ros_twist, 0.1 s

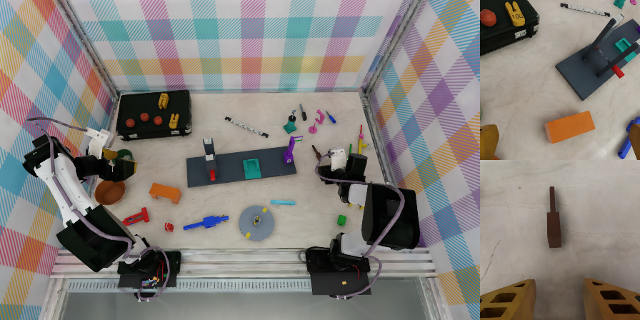R 337 -321 32, 74 16 -65, 21 -98 0, 33. L 258 357 240, 55 -54 -64, -50 -82 26, 93. Camera -163 1 960, 50 1 -87, -1 -100 -1

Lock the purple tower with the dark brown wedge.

right_twist: {linear: {x: -0.002, y: -0.001, z: -0.004}, angular: {x: -0.01, y: 0.04, z: 0.00}}
right_gripper: {position: 0.034}
left_twist: {linear: {x: 0.000, y: 0.000, z: 0.000}, angular: {x: 0.00, y: 0.00, z: 0.00}}
left_gripper: {position: 0.093}
